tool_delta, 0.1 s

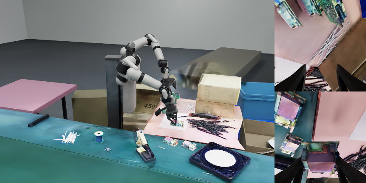R 247 740 1451, 32 95 -2, 18 -4 98, 49. L 304 702 1960, 53 85 8, 76 -51 41, 45. Base. Camera 863, 0 34 94, 100 0 0

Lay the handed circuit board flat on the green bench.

R501470504504498509495 L510504503506507494501 B500500500
